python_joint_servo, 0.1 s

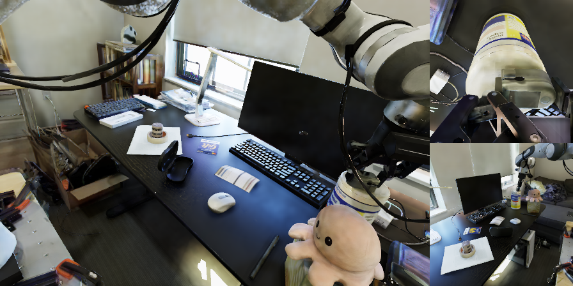R joints -39 50 -3 -62 17 116 -76, 635 -479 230, 22 10 -97, -49 87 -2, 59. Camera 68 -457 491, 71 53 -45, 65 -75 13
arm.servo_j([-0.681, 0.873, -0.046, -1.083, 0.301, 2.033, -1.321])
arm.gripper.move(0.059)

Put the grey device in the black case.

arm.servo_j([-0.683, 0.860, -0.044, -1.094, 0.308, 2.033, -1.315])
arm.gripper.move(0.020)
